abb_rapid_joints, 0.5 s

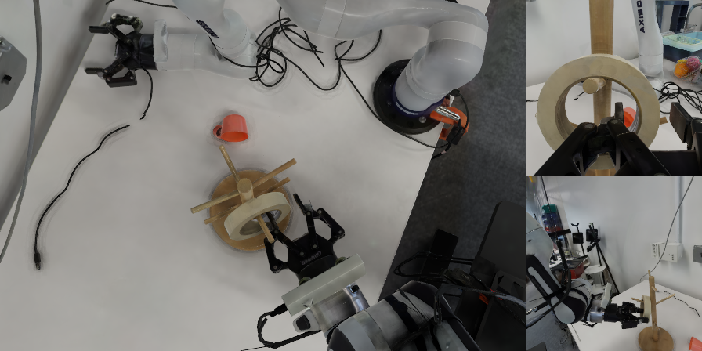R joints 50 28 -43 -140 -126 128 -5, 587 -97 201, 77 -61 -20, -62 -79 3, 50. Camera 573 24 1252, 6 -15 -99, -92 -40 0
MoveAbsJ [50.3,27.9,-43.0,-140.1,-126.1,127.7,-5.2], vmax, fine, tool0;
g_MoveTo 50.2;

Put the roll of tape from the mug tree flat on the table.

MoveAbsJ [50.5,27.5,-43.1,-140.4,-126.1,127.7,-5.3], vmax, fine, tool0;
g_MoveTo 10.0;
